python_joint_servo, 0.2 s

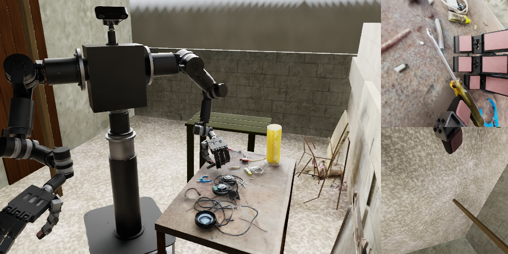R joints 122 -79 -126 -69 -63 63 65, 625 -490 145, 77 13 -62, 14 -99 -4, 117, tips -37 84 167, 68 210 227, 66 239 203, 65 257 170. L joints 98 43 150 70 122 -64 25, 250 546 39, 27 -79 -55, -89 -43 19, 13, tips -17 -100 156, -22 -128 145, -39 -130 108, -39 -146 81. Torso joints 107. Base. Camera 1668 -318 906, -85 41 -34, 43 90 0
right.servo_j([2.133, -1.382, -2.196, -1.211, -1.103, 1.102, 1.136])
right.gripper.move(0.117)
right.move_thumb(-0.037, 0.084, 0.167)
right.move_index(0.068, 0.210, 0.227)
right.move_middle(0.066, 0.239, 0.203)
right.move_ring(0.065, 0.257, 0.170)
left.servo_j([1.717, 0.749, 2.618, 1.224, 2.129, -1.112, 0.441])
left.gripper.move(0.013)
left.move_thumb(-0.017, -0.100, 0.156)
left.move_index(-0.022, -0.128, 0.145)
left.move_middle(-0.039, -0.130, 0.108)
left.move_ring(-0.039, -0.146, 0.081)
torso.move(0.107)
base.move(0.000, 0.000, 0.000)

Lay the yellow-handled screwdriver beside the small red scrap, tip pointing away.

left.servo_j([1.666, 0.715, 2.674, 1.170, 2.252, -1.125, 0.327])
left.gripper.move(0.012)
left.move_thumb(-0.016, -0.100, 0.156)
left.move_middle(-0.038, -0.131, 0.109)
left.move_ring(-0.039, -0.146, 0.082)
